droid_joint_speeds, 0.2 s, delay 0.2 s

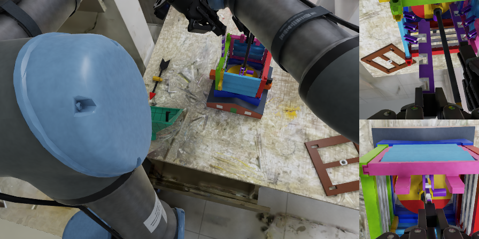R joints -60 -125 -72 -79 95 34, 651 -13 270, -13 1 -99, -8 -100 0, 11. L joints -77 -106 -93 -88 48 -60, 584 78 371, -6 -70 -71, 99 -15 7, 14. Camera 91 7 885, 36 21 -91, 23 -96 -13

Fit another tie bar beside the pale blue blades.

[0.00, 0.00, 0.00, 0.00, 0.00, 0.00, 1.00, 0.00, -0.04, 0.04, -0.04, 0.00, -0.07, 1.00]
